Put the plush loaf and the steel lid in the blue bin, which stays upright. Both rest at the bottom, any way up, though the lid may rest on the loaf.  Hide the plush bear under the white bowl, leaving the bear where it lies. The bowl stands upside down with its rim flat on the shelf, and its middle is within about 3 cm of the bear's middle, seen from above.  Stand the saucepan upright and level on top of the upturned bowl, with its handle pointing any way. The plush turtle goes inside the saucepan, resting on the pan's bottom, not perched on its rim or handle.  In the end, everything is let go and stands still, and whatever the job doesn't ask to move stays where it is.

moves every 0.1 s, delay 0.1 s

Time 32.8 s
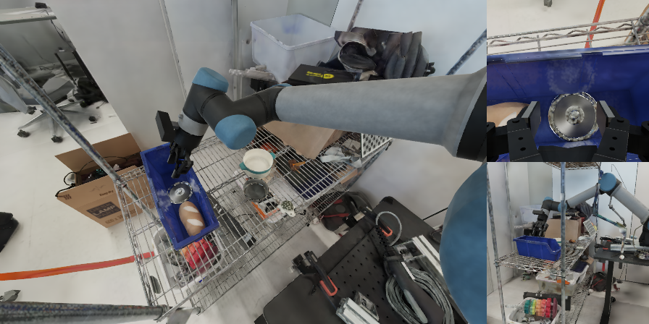C550 R449609334450584478457498590052

R502492504
R501497504
R501497504
R500497503
R500498502
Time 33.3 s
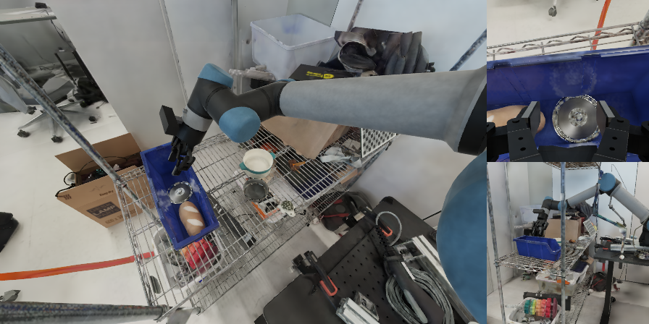C550 R449607334449582475457501590052

R500499501
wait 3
R509503509
R535511530
R573523556501500499500
R609535574
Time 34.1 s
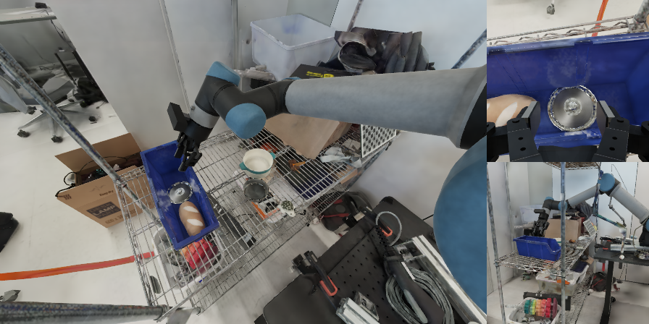C550 R453608339448582475457500590052

R635541579501500498500
R593527550
R598528542
R608529536498500500500
R595526531
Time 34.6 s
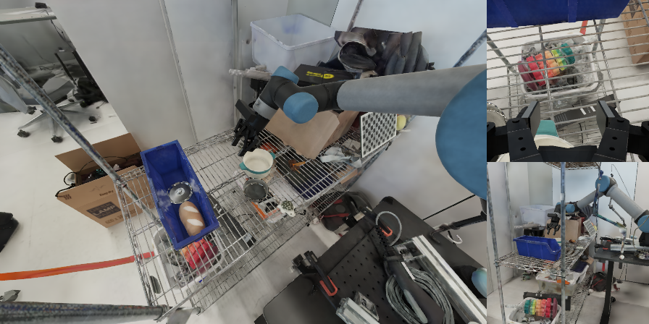C550 R505622369450583477457499590052

R582522519499500501500
R572521512499499501500
R572520511
R532510503
R508505498
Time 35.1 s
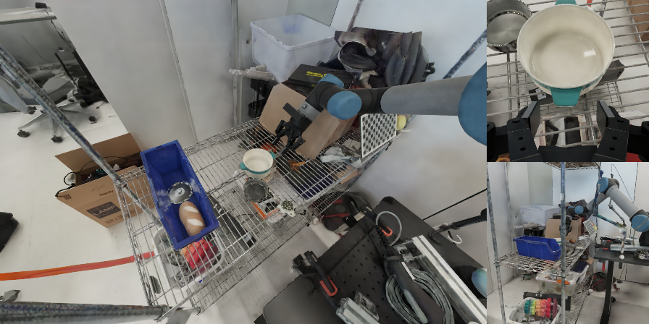C550 R541630379448582476457500590052

R501503497
R501503497
R500502498
R500502499
hold
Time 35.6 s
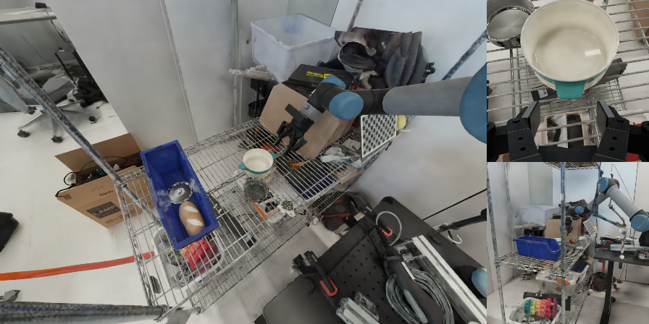C550 R542631378449582475457500590052

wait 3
R495504498
R490506497
R487509495
R487510495
R490511496
R492509497
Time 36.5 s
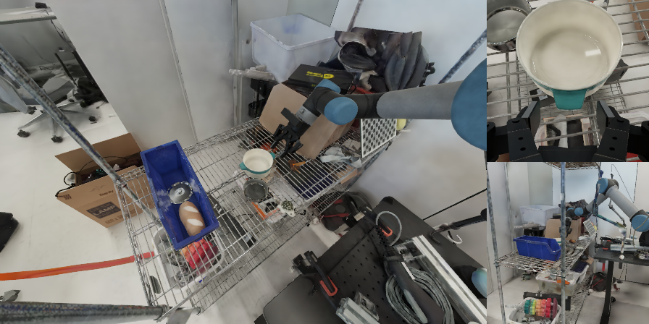C550 R539635377449582475457500590052

R494506498
R495504498
R497502499
R498501499
R498500499500500501460
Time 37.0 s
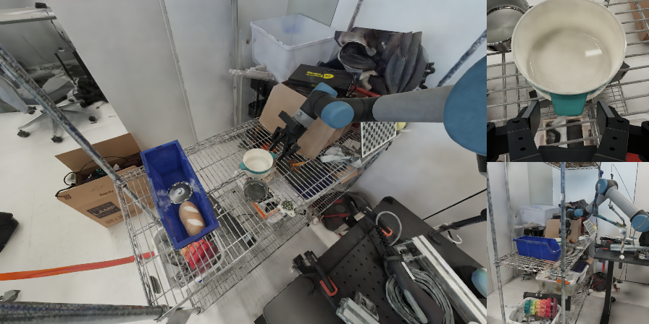C550 R537637376449582475457500590052

R498500499500500501460
R499500500500500501460
R500500500500500500467
R500500500500500500477
R500500500500500500477
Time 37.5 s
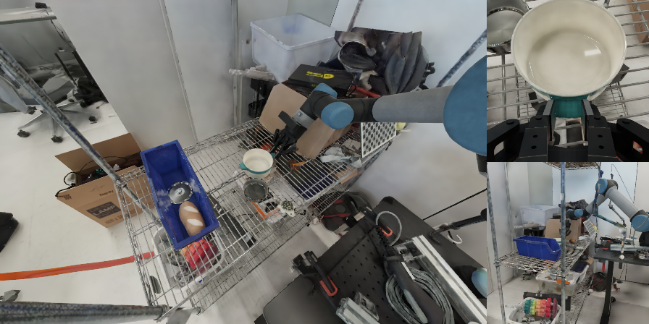C550 R537637376448582475457500590023

R500500500500500500477
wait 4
R500494500
R500489501
R502484502505497499490
R503482504510494499490
R504481505515490498490
R504482506517489498490
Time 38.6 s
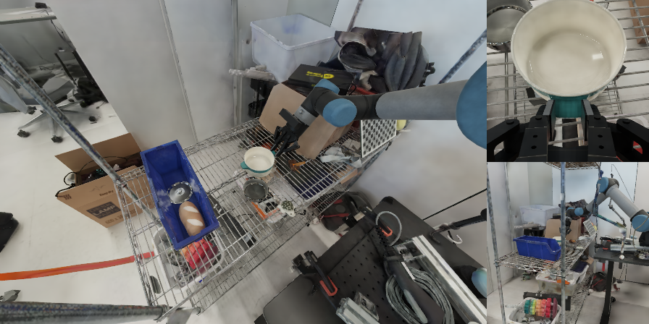C550 R537633376450584478452495588023

R505482506518488497490
R505481506518488498490
R505481505518488497490
R504481505518488498490
R504481505518488497490
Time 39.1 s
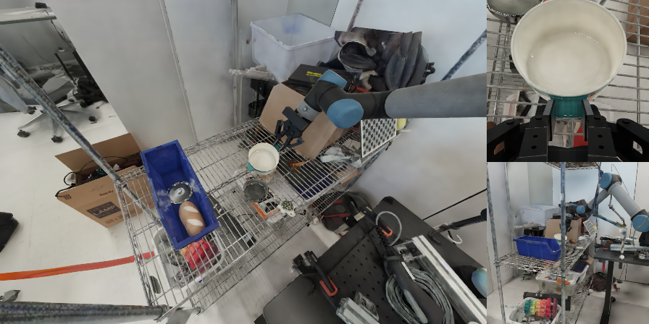C550 R540627378457590493437475573023

R504480506517487498490
R505481505518488497490
R505481505518488498490
R505481505518488498490
R504480506517487498490
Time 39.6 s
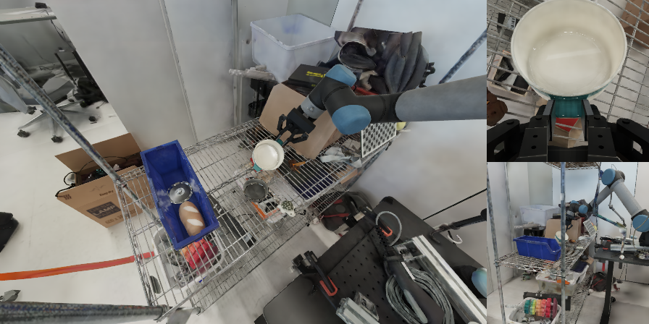C550 R542621380460591510423461551023

R505481506518488497490
R506481506518488497490
R506481506518488498490
R506480506518488498490
R506480506518489498490
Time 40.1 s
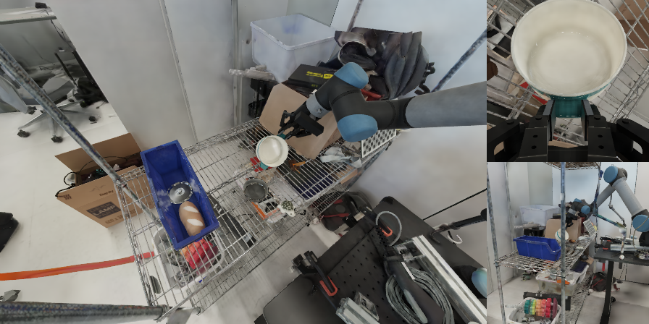C550 R544614383460588526414454523023

R507480506518489497490
R507480506517488497490
R507481506518488498490
R504486504511492499490
R503491502505497500490
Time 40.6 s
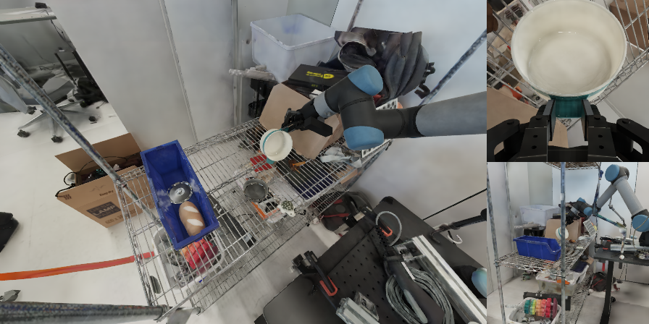C550 R546608385457581540411455496023

R501494501
R501494501
R501494502
R501494502
R501496501
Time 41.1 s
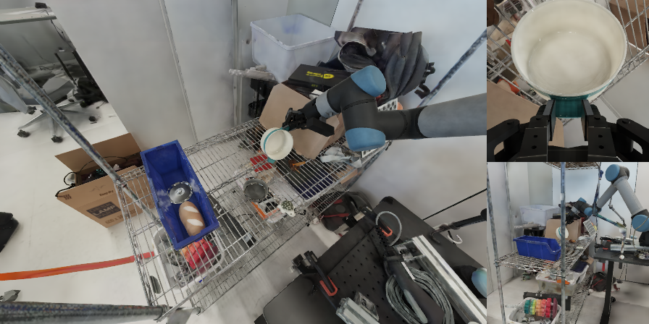C550 R546607385456580542411455492023

R500498501
R500499500
R500499500
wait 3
R500501502502499500490
R499502505506495500490
R498505508513490500490
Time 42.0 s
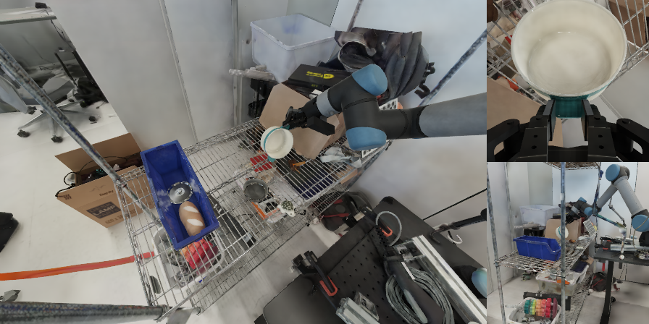C550 R546606386456579543411455490023

R497507509518485500490
R498509509523482499490
R498509506527480498490
R499509502529479496490
R499508497530480495490
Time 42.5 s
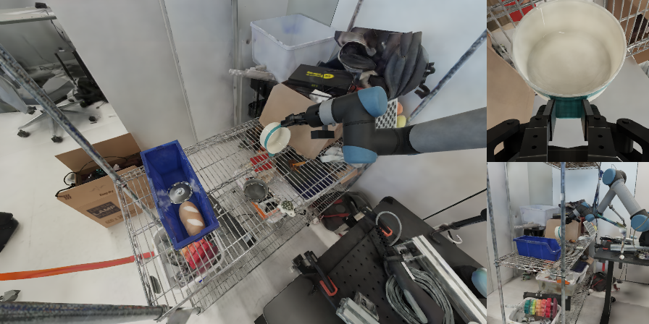C550 R545606390446565553416464459023

R500507494528482494490
R501508491525485495490
R501507490520488495490
R501506492513493497490
R500505496505497498490
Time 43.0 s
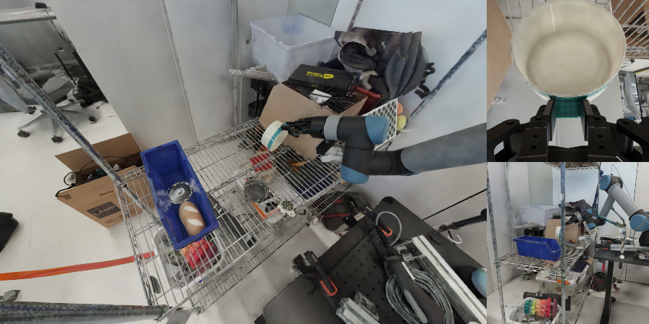C550 R545607387434543561431497427023

R500505498
R500506499
R500504499
R500503499
hold
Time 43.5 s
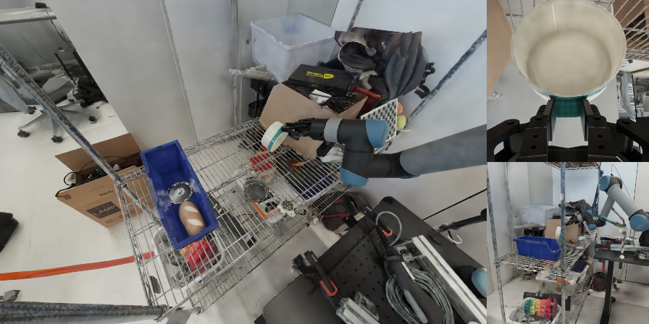C550 R545608386433542561433500426023

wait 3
R502505498
R505508496
R506510495
R507510494
R509508492499500499490
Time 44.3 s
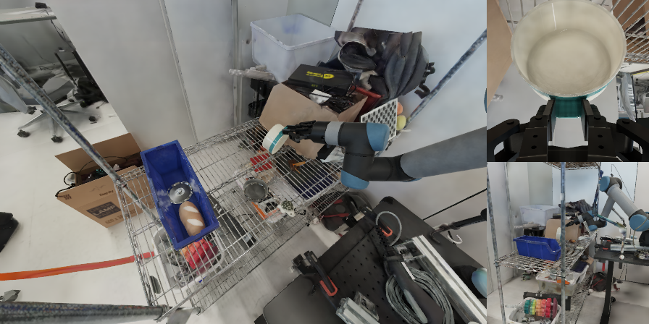C550 R546611385433542561432500426023

R511505490498500498490
R511503491497500497490
R511503491497500497490
R512504490497500497490
R511504490497500497490
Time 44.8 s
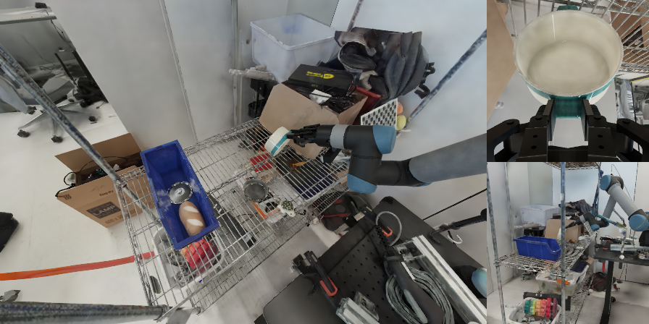C550 R551613381434546560433500426023

R512504490497500497490
R512504490496501497490
R512504491497501497490
R511504492497501497490
R511504491497500497490
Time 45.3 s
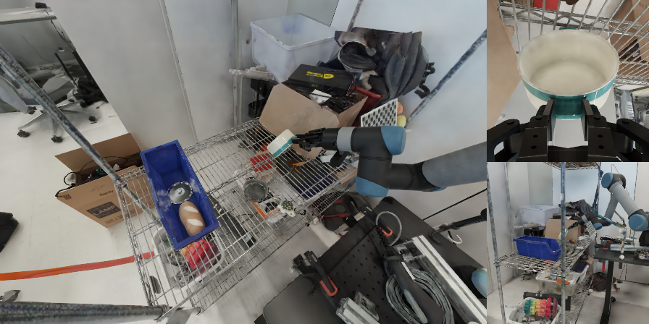C550 R555615376437552557433500426023

R511504492497500497490
R511504492497500497490
R511505492497500496490
R510505492497500497490
R510505492498500497490
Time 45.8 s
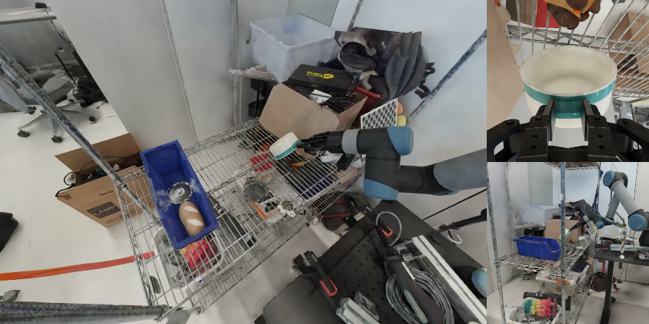C550 R560618372439558554433500426023

R511506491498501497490
R510505492498501497490
R510506492497500497490
R511506493497500497490
R510506493497500497490
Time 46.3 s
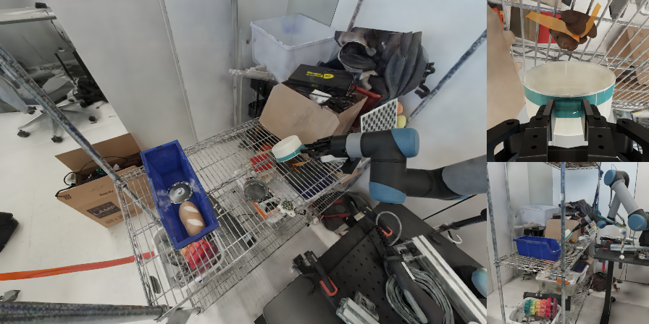C550 R564621369442563552433500426023

R510506493498501497490
R509507493497500497490
R509507493498500497490
R509507494497500497490
R509508493497501496490
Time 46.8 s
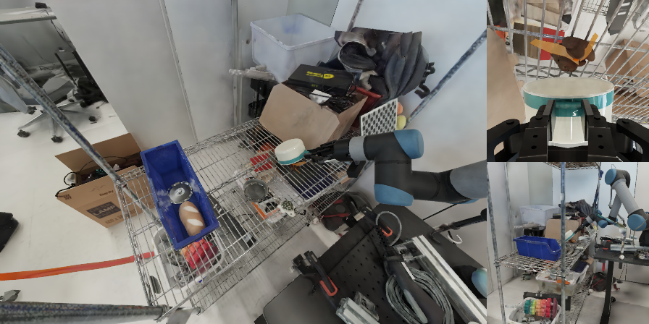C550 R568625365445568549433499426023

R508507494497500497490
R507508495498500497490
R507510495497500497490
R506508496498501497490
R505510495497500497490
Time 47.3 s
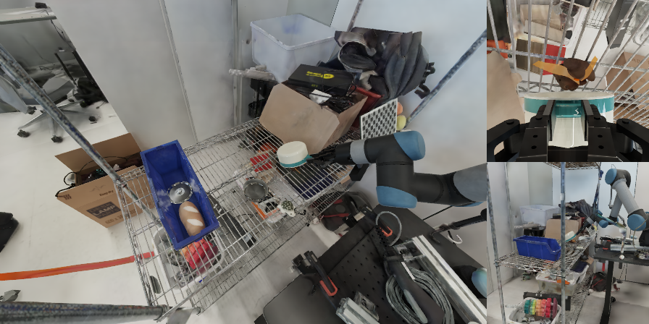C550 R571629363449572546433500426023

R505511495497500496490
R504511496497500497490
R504511497497500497490
R504513496497500497490
R504510497497500497490
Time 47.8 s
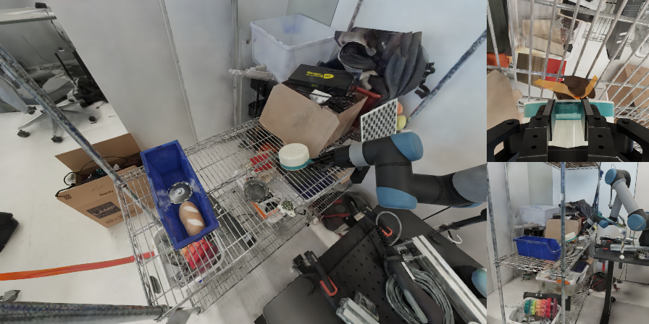C550 R572633361452576544432500426023

R503510497497500497490
R503512497497500496490
R503515497496500495490
R503515497496500495490
R502515498496500496490
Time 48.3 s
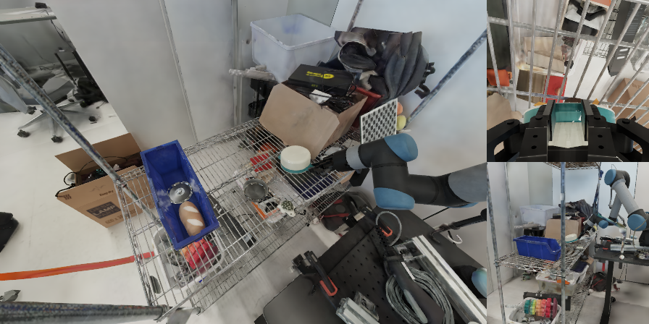C550 R575639359457582539432500426023

R502516498496500496490
R501514499496500496490
R500513499497500496490
R500508500498499498490
R499506500
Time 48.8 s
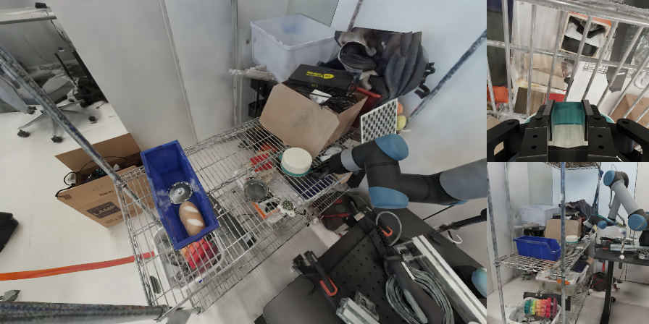C550 R576645358462586535432500427023

R499502501
hold
R500500501500500499527
R500500501500500499527
R500500501500500499527
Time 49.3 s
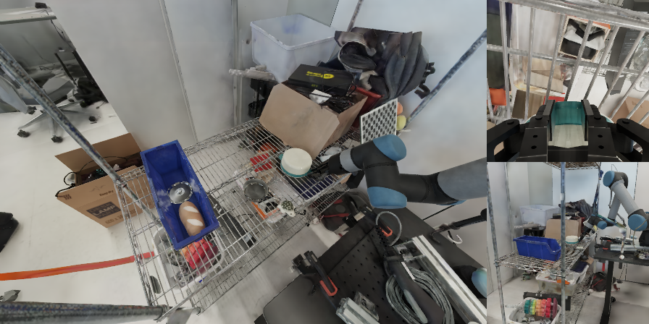C550 R576646358463587534433500426028

R499499501500500500517
hold
hold
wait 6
R502494499
R503489498
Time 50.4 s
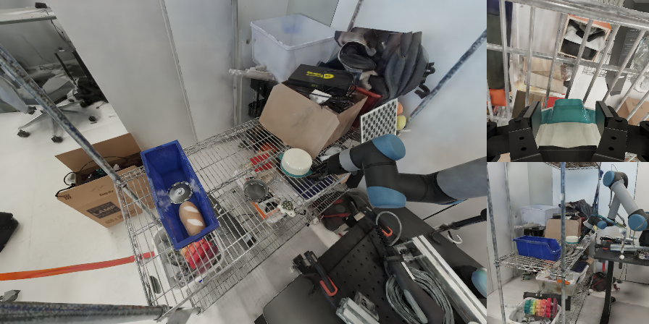C550 R575646358463587533433500426050

R504485496
R504486496
R504485497496500493495
R504485498493500487495
R503488499494500488495
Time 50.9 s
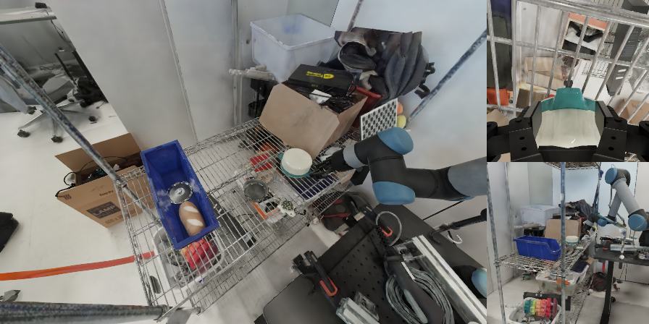C550 R577640357467589531433501426047

R502488499495499488495
R501487499494499487495
R501487500495499488500
R501487500495500488494
R501486500494499487494
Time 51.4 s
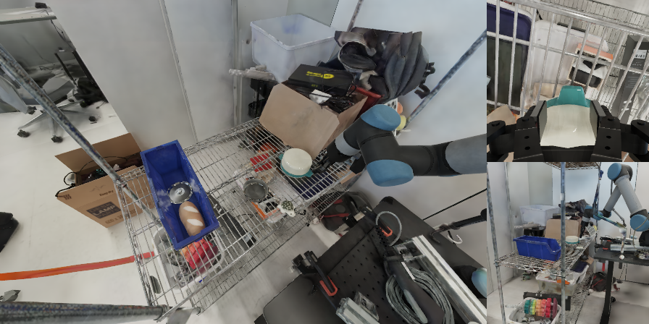C550 R577635357485596522434507425040

R501487500494499488500
R501487500494499488500
R501486500494500487500
R501486500495500488500
R501493500498500494500
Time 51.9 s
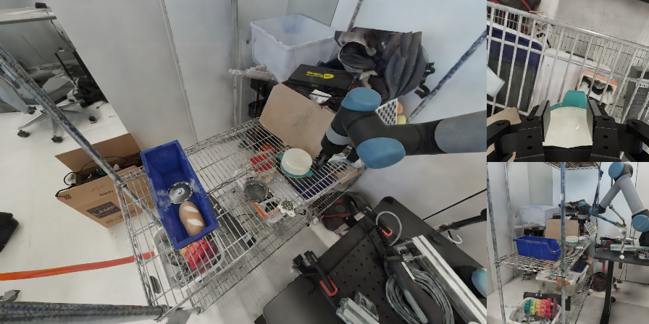C550 R578629356506599512437513423035

R500498500
hold
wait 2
R485501497500495500500
R446505485500484500500
R397511466500469500500
